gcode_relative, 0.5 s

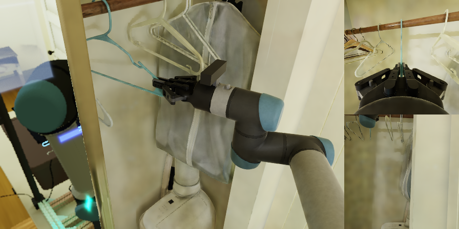R 532 -91 874, 94 33 0, 33 -94 -1, 7. Camera 31 297 1202, 63 -54 -56, -65 -76 0

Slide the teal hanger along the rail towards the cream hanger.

G91 G1 X-0.7 Y-0.7 Z5.8 A-0.1 B-0.1 C-0.6 S0.0
